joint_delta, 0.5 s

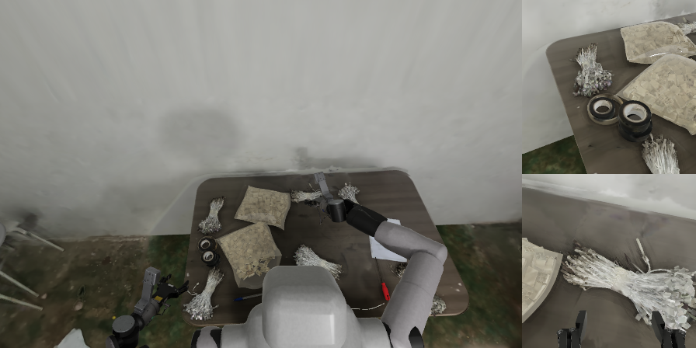R joints 78 42 -99 -82 105 23 -30, 625 -165 95, 67 16 -73, 22 -97 -1, 68. L joints 45 17 -57 -120 -13 26 -68, 263 420 125, 75 -31 -58, -38 -92 0, 70. Camera -91 80 1185, 63 0 -78, -3 -100 -3

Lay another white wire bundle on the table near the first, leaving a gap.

R522391486609602468399500
